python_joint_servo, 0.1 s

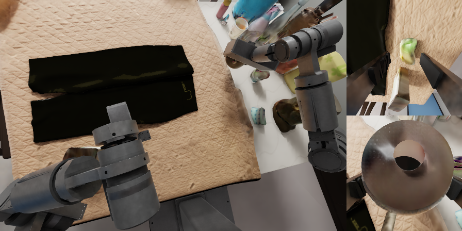R joints 146 -103 -80 -51 -44 85 42, 658 -199 109, 44 -24 -86, -47 -88 0, 86. L joints 43 74 -39 -106 -50 126 -2, 382 266 126, 0 -1 -100, -99 -17 1, 51. Camera 356 238 646, 17 -22 -96, -18 -97 19
right.servo_j([2.542, -1.796, -1.391, -0.887, -0.773, 1.485, 0.725])
right.gripper.move(0.086)
left.servo_j([0.757, 1.300, -0.675, -1.849, -0.875, 2.196, -0.034])
left.gripper.move(0.051)

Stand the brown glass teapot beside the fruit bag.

right.servo_j([2.439, -1.867, -1.445, -1.023, -0.740, 1.493, 0.605])
right.gripper.move(0.075)
left.gripper.move(0.050)
